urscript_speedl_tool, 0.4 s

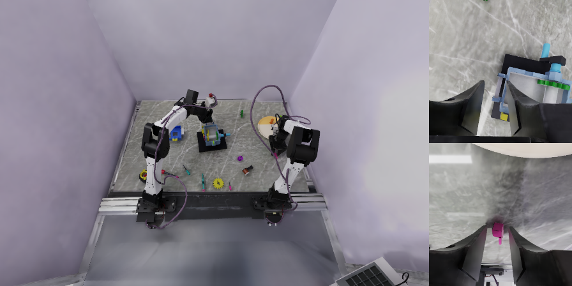R 397 921 503, 0 100 1, 100 0 3, 36. L -12 792 674, 76 57 31, 37 0 -93, 36. Camera 937, 1 85 53, 100 -2 0

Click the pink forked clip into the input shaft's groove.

speedl(in_tool([0.001, 0.000, 0.001, 0.01, 0.00, 0.00]), a=5) # right
rq_move(255) # right
speedl(in_tool([0.000, 0.000, 0.000, 0.00, 0.00, 0.00]), a=5) # left
rq_move(147) # left
